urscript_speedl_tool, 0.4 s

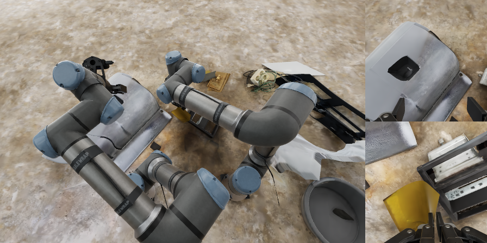R 2 834 537, 15 96 -23, 82 2 58, 8. L -309 609 470, -3 87 48, 100 -1 7, 88. Camera 1047, 0 88 47, 100 0 0

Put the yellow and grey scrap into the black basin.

speedl(in_tool([-0.162, 0.211, -0.159, 0.13, 0.02, 0.34]), a=5) # right
rq_move(254) # right
speedl(in_tool([0.000, 0.000, 0.000, 0.00, 0.00, 0.00]), a=5) # left
rq_move(0) # left
